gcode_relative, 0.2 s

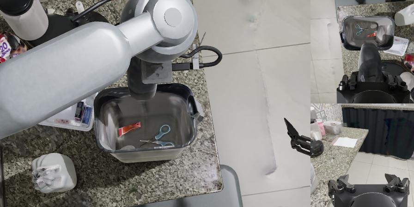R 310 -328 243, 81 22 -54, 27 -96 2, 89. L 415 14 472, 18 5 -98, 3 100 5, 52. Camera 115 33 1337, 23 -3 -97, -14 -99 0

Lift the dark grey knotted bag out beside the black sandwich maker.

T2 G91 G1 X25.1 Y-12.2 Z-1.3 A0.4 B-0.9 C0.0 S12.4
